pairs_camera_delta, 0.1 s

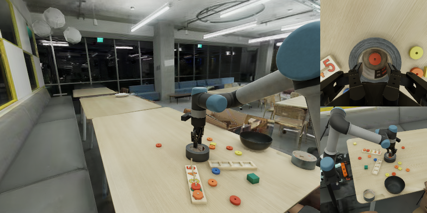R 204 201 848, 3 97 23, 56 -21 80, 51. Camera 477, -3 -97 -24

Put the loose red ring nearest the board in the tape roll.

position x=+0 y=-1 z=-1 rotation rx=+0.0 ry=+0.1 rz=+0.0 grip=+1
